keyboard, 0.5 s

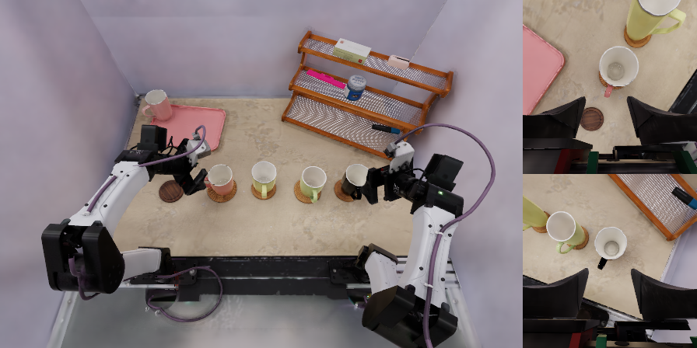R 346 675 336, -27 66 71, 94 1 34, 85. L -204 723 392, 59 73 35, 50 1 -87, 85. Camera 851, 0 88 48, 100 0 0

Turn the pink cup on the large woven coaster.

L> f1 s1
